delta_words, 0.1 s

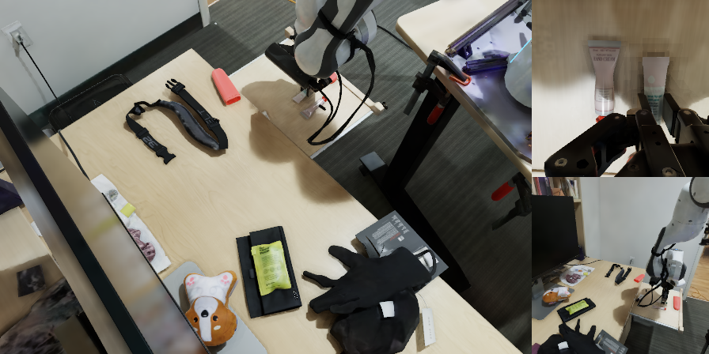R 106 877 702, 1 100 0, -68 0 74, 17. Camera 832, 0 89 45, 100 0 0

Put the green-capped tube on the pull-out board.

R left 8 down 7 away 2 cw 1 close 17
